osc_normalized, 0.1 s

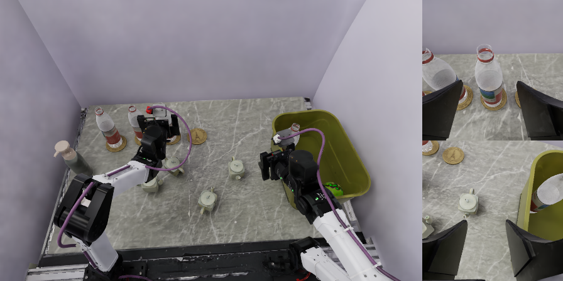R 286 -224 231, 88 25 -41, 29 -95 5, 59. L 498 143 216, 100 0 -5, 0 -100 -1, 84. Camera -124 -5 955, 57 -4 -82, -6 -100 0

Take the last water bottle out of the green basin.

[0.019, -0.086, 0.024, 0.020, -0.030, -0.054, -0.42, 0.000, 0.000, 0.000, 0.000, 0.000, 0.000, -0.99]
